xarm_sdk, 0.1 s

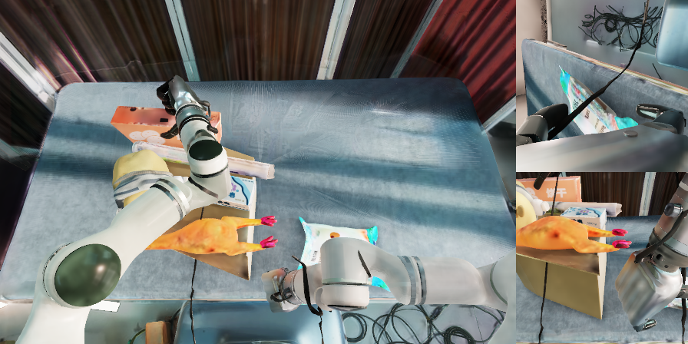R 265 -115 121, 6 -70 -71, -9 71 -70, 71, tips 1 83 130, -8 142 145, -16 79 91, -33 80 78, -49 79 65. L 628 185 278, 1 62 -79, 100 -4 -2, 65, tips -10 84 133, 1 137 151, 11 78 90, 26 80 78, 42 87 67. Camera 180 -25 856, 47 1 -88, -3 -100 -2
right.set_servo_cartesian([265.4, -115.5, 121.4, -135.5, -1.4, -174.0])
right.set_gripper_position(575)
right.move_thumb(0.6, 83.3, 129.7)
right.move_index(-8.0, 142.2, 144.9)
right.move_middle(-16.3, 79.3, 91.3)
right.move_ring(-32.8, 80.1, 77.8)
right.move_little(-48.7, 78.5, 65.5)
left.set_servo_cartesian([628.0, 185.1, 277.9, -178.7, -38.2, 87.1])
left.set_gripper_position(535)
left.move_thumb(-9.8, 84.2, 133.4)
left.move_index(1.2, 137.1, 151.4)
left.move_middle(11.3, 78.5, 90.2)
left.move_ring(26.2, 79.7, 78.5)
left.move_little(41.6, 87.3, 66.8)

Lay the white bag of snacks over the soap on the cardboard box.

right.set_gripper_position(566)
right.move_thumb(0.5, 82.6, 130.3)
right.move_index(-8.0, 143.0, 144.9)
right.move_middle(-16.3, 79.3, 91.2)
right.move_ring(-32.7, 80.1, 77.7)
left.set_servo_cartesian([627.7, 183.5, 285.9, -178.3, -37.9, 86.6])
left.set_gripper_position(591)
left.move_thumb(-9.8, 84.4, 133.2)
